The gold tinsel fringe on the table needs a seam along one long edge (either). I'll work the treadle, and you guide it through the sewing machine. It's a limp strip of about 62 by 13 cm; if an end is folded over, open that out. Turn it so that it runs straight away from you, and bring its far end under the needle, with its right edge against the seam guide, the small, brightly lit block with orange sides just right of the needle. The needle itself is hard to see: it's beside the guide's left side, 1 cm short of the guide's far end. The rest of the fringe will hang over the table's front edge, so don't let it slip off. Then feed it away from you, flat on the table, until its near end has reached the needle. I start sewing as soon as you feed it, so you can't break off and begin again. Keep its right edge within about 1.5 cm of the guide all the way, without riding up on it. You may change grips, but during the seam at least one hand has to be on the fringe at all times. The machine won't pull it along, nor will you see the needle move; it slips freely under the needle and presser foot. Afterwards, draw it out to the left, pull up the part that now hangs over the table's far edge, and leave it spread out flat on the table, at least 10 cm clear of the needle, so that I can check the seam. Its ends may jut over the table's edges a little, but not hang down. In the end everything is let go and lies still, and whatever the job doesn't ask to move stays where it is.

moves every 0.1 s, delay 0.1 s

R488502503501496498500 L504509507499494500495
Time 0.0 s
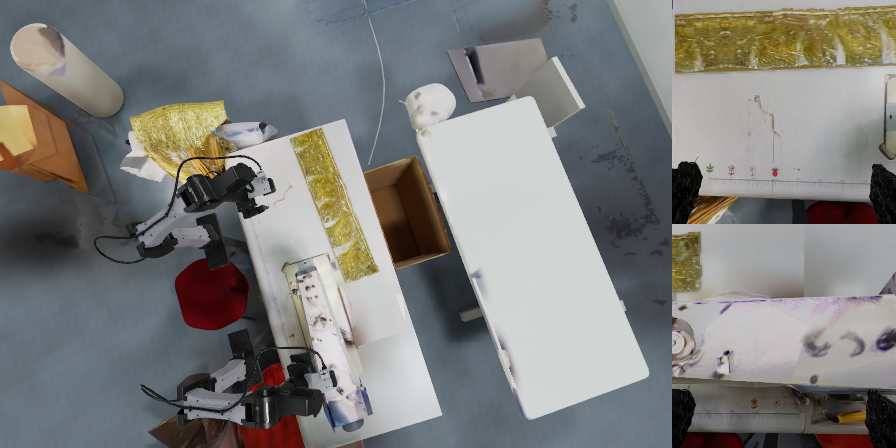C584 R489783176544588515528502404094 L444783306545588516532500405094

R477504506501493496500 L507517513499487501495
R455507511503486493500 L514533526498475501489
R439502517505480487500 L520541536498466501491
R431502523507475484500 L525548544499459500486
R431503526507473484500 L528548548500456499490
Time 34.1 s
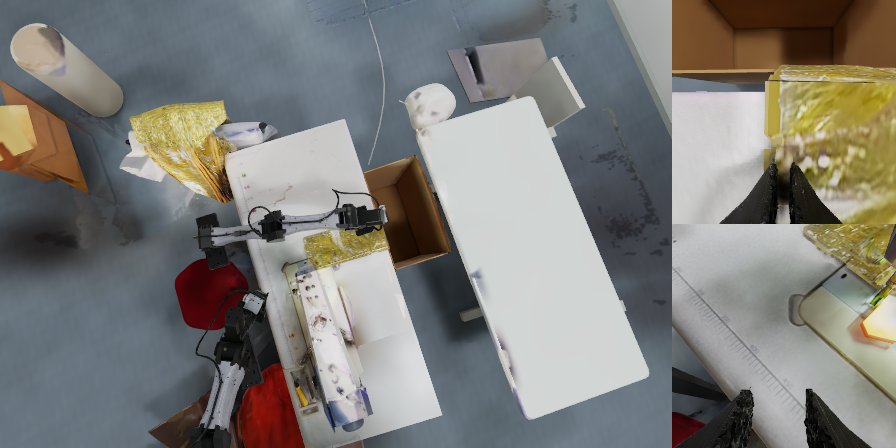C584 R436840227534566566589500454031 L531858295533594509528499404009

L458495534501518500492
L445494530501525501492
L437495529501529502492
L439494527501531500492
L440494524500533499492
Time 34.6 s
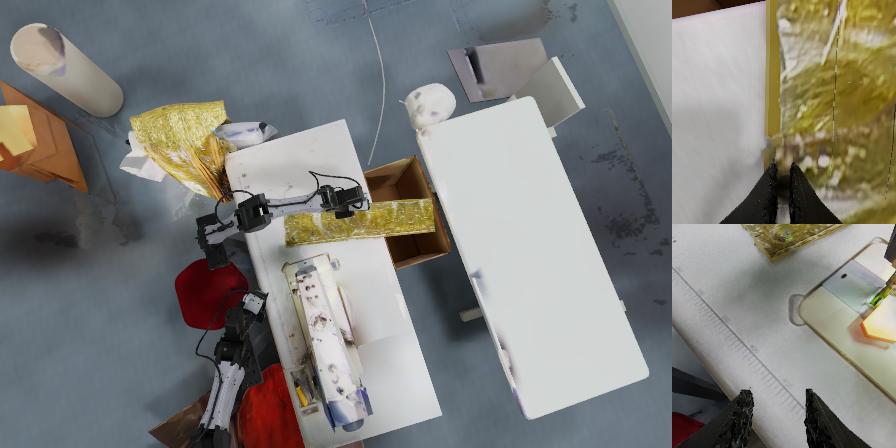C584 R436840227534566566589500454031 L512858309533594502508500400009

L439494522500534498492
L437495520500533499492
L434496518500532499492
L433498515500531500492
L433499512500530500492
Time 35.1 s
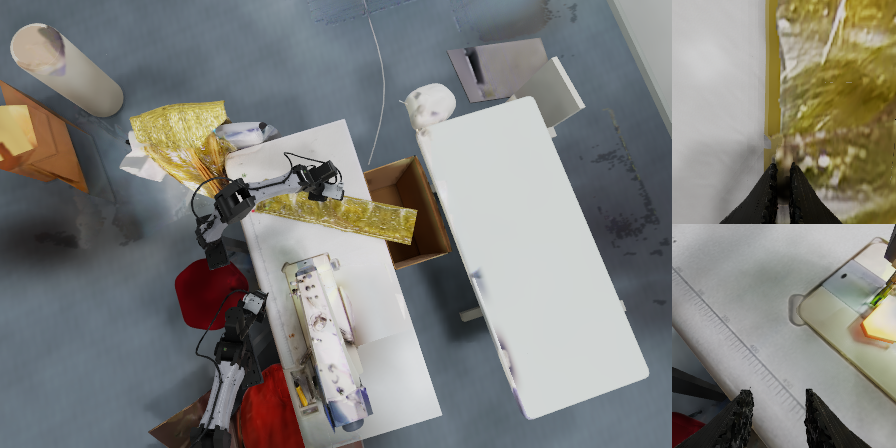C584 R436840227534566566589500454031 L490859322534594492476500403009

L440500508499527500492
L446501503498524501492
L457501496497519501492
L465501491496515502492
L473501486496510503492
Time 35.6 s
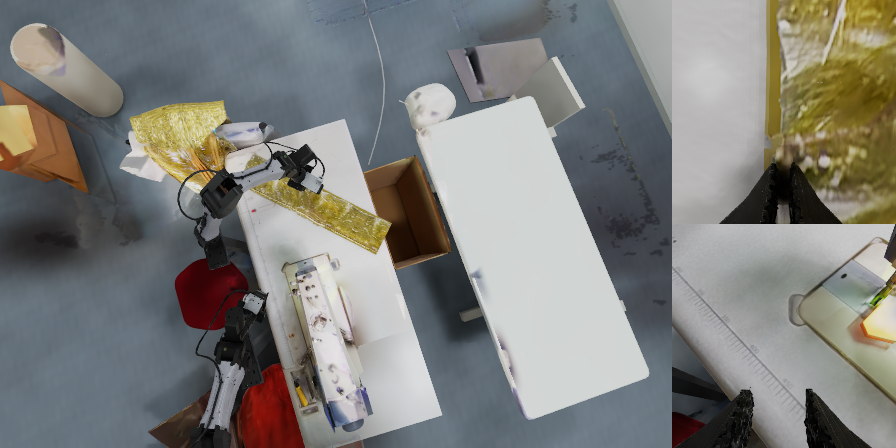C584 R436840227534566566589500454031 L474859330533593487453504412009

L478501485495507503492
L480501484495505503492
L480500484495503503492
L481500484495503504492
L481500485495502504492
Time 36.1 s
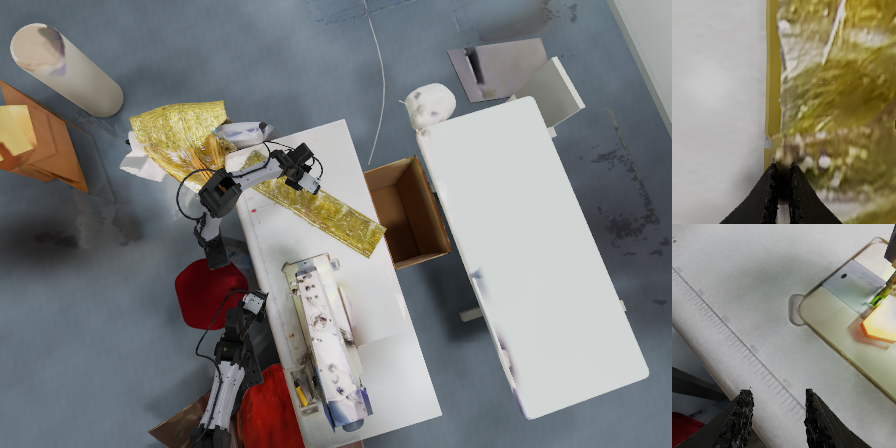C584 R436840227534566566589500454031 L473859330533593485448505415009

L484500487495501504492
L487500489495500503492
L492500492497500502492
L496500496
hold
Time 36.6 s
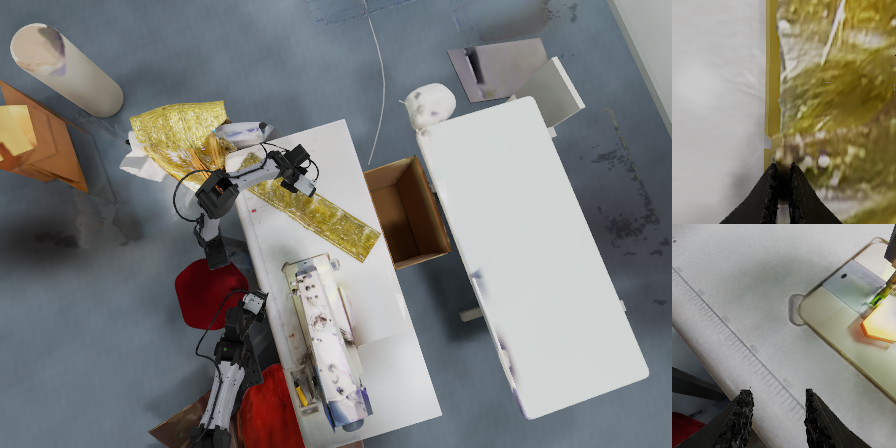C584 R436840227534566566589500454031 L469859327531593481447500415009

hold
hold
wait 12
L501500501500500500514
L501500501500500500508
L501500501500500500505
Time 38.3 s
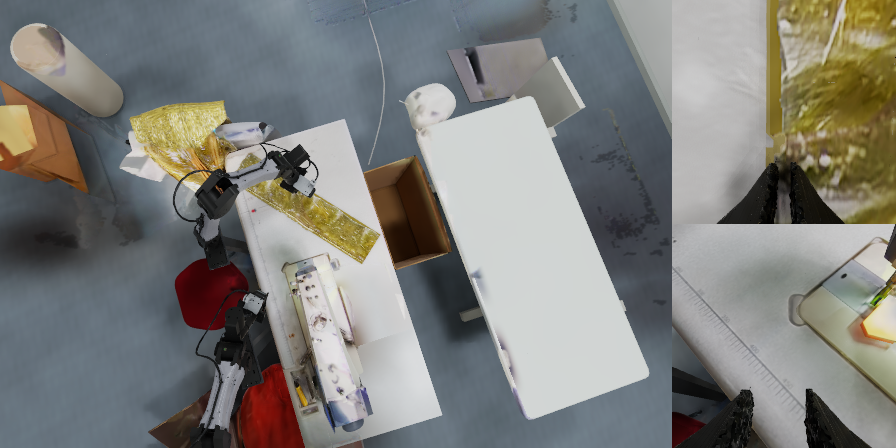C584 R436840227534566566589500454031 L468859327530593480447499415014

hold
L502500501
L502500501
L502500501
L500485502500500500514
L498471503500500500514
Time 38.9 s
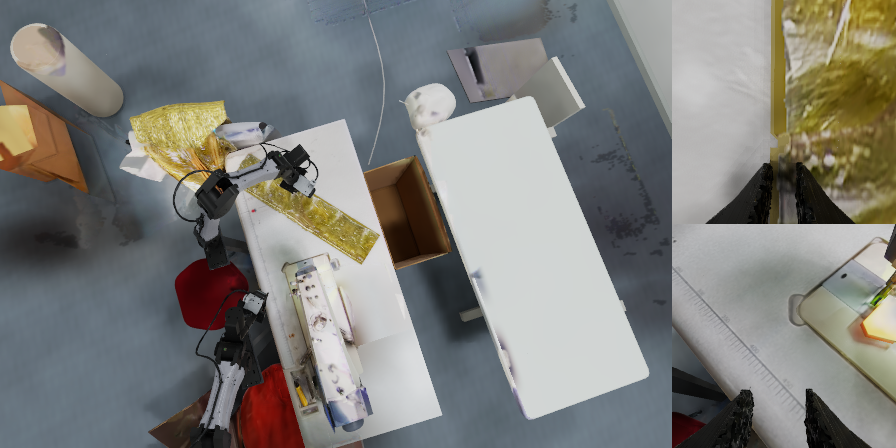C584 R436840227534566566589500454031 L468859326530593480447499415019

L496452504501500500528
L495436507502500498521
L495431508502500497525
L492435506502500498516
L491453502500501500513
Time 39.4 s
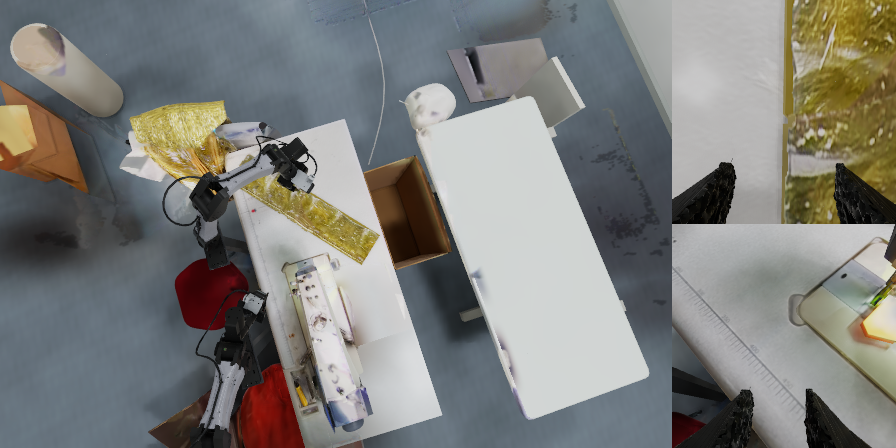C584 R436840227534566566589500454031 L467843329530593481448500415060

L491467498499501501505
L493479498
L495484499
L498486501
L500486503502501497500
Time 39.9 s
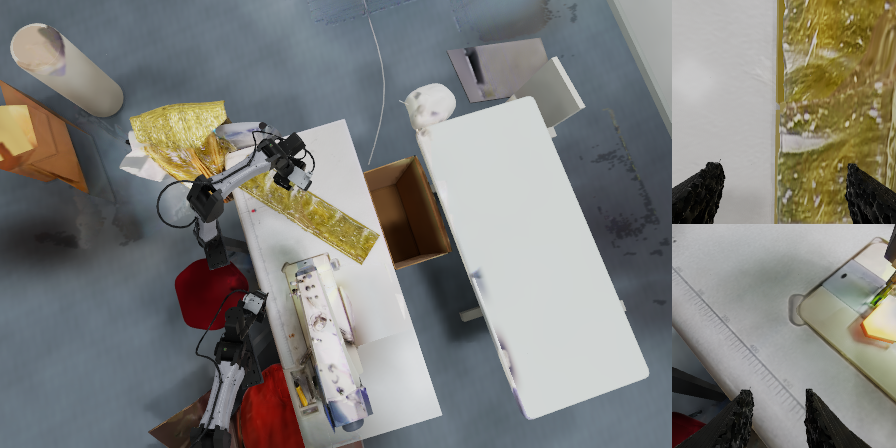C584 R436840227534566566589500454031 L465836328527594479448496415069

L501486504502501496500
L502485504503501496500
L502486504502501496500
L503489502502501497500
L502495501
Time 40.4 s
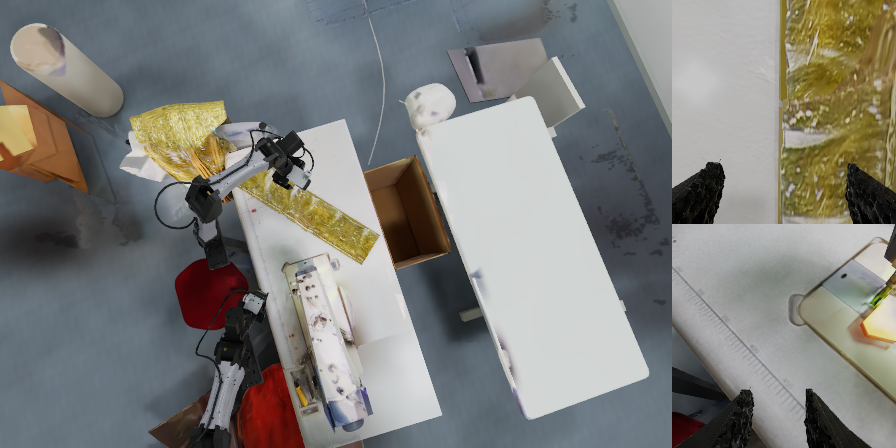C584 R436840227534566566589500454031 L465833329529594480447499415069

hold
L501502499
L501502499
L501502499
L501502499
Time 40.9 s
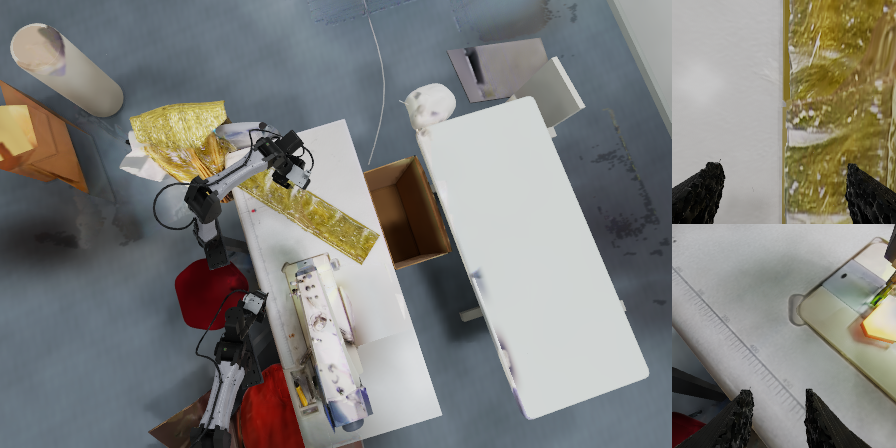C584 R436840227534566566589500454031 L465832329530594481447500415069

hold
L501502499
hold
hold
hold
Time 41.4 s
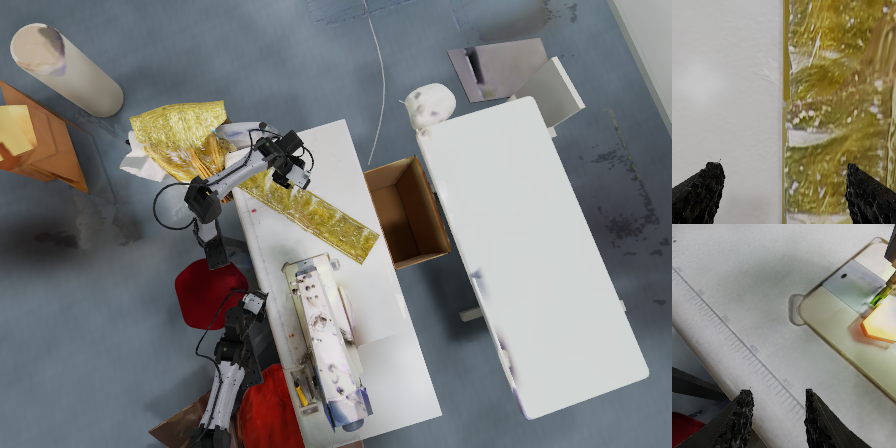C584 R436840227534566566589500454031 L465832329530594481447500415069

hold
hold
hold
hold
hold
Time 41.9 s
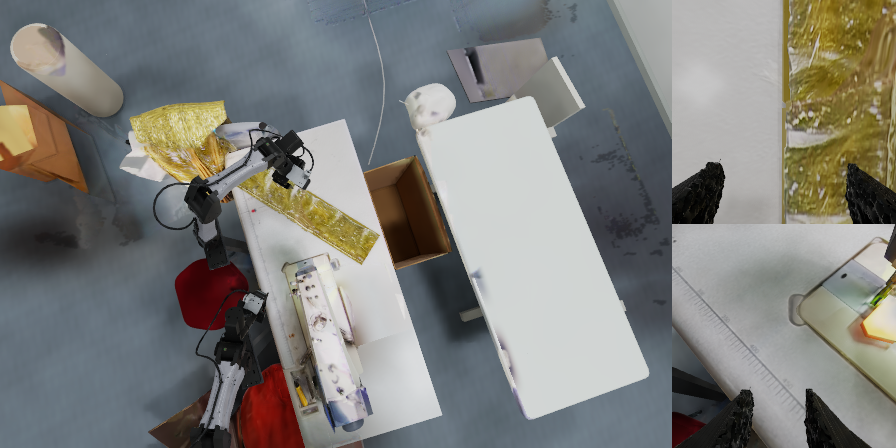C584 R436840227534566566589500454031 L465832329530593481447500415069

hold
hold
hold
hold
hold
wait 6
done
